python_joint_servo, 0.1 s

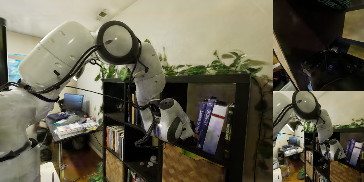R joints -38 39 13 -116 -26 204 95, 716 -235 22, 76 -7 -64, 64 -9 77, 0. Camera 12 -453 327, 72 69 -7, 69 -72 2
arm.servo_j([-0.656, 0.674, 0.235, -2.018, -0.450, 3.554, 1.652])
arm.gripper.move(0.000)

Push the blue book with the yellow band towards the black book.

arm.servo_j([-0.610, 0.668, 0.183, -2.010, -0.398, 3.552, 1.639])
